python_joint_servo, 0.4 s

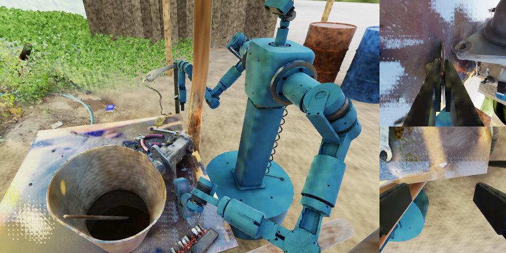R joints 129 -87 73 105 19 -139 -154, 384 -422 132, 1 -1 -100, 1 -100 1, 72. L joints 45 50 -22 -90 -92 44 -39, 458 254 58, 15 -73 -67, 13 -66 74, 3. Camera 476 858 835, -9 -82 -56, -99 11 0
right.servo_j([2.249, -1.520, 1.271, 1.828, 0.330, -2.434, -2.693])
right.gripper.move(0.072)
left.servo_j([0.779, 0.867, -0.388, -1.564, -1.610, 0.765, -0.687])
left.gripper.move(0.003)

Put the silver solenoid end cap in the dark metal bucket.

left.servo_j([0.741, 0.827, -0.437, -1.634, -1.695, 0.833, -0.735])
left.gripper.move(0.000)
